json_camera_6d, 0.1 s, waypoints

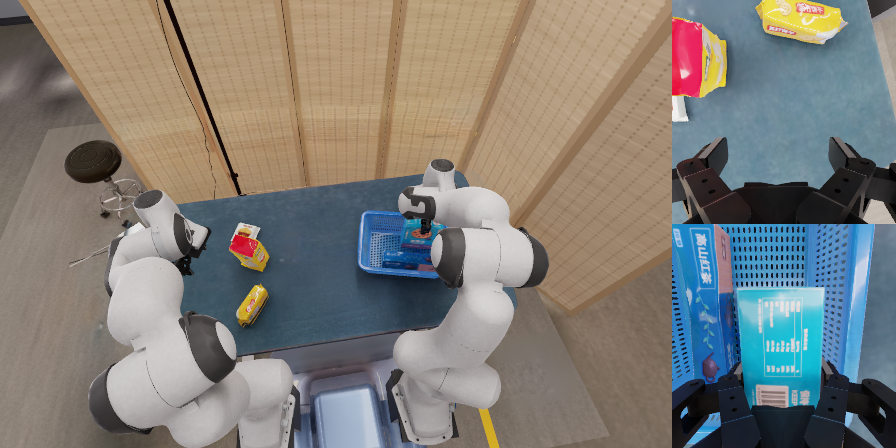R 330 3 1323, 3 55 83, 11 -83 55, 52. L -446 116 1119, 3 54 84, -24 82 -52, 85. Camera 1261, -2 -55 -84
{"right": {"position": [0.330, 0.003, 1.323], "rotation": [-0.994, -0.074, 0.085, 0.109, -0.830, 0.547], "gripper": 0.052}, "left": {"position": [-0.446, 0.116, 1.119], "rotation": [0.971, 0.188, -0.151, -0.240, 0.819, -0.522], "gripper": 0.085}}

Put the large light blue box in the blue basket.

{"right": {"position": [0.330, 0.003, 1.323], "rotation": [-0.994, -0.073, 0.083, 0.107, -0.831, 0.546], "gripper": 0.072}, "left": {"position": [-0.447, 0.115, 1.120], "rotation": [0.971, 0.184, -0.151, -0.236, 0.819, -0.522], "gripper": 0.085}}
